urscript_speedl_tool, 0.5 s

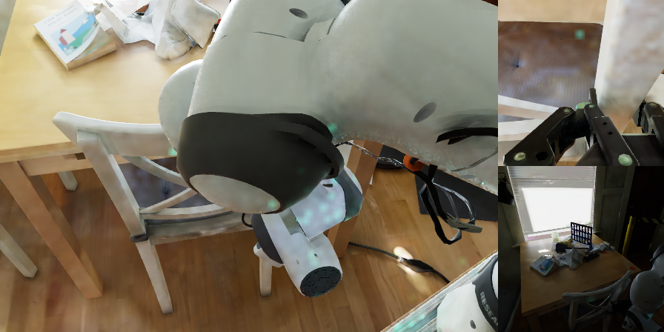R 56 795 595, -17 44 88, 98 -1 19, 34. Camera 651, 0 77 63, 100 0 0

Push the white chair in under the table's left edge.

speedl(in_tool([-0.009, 0.003, 0.003, 0.01, -0.03, -0.01]), a=5)
rq_move(254)
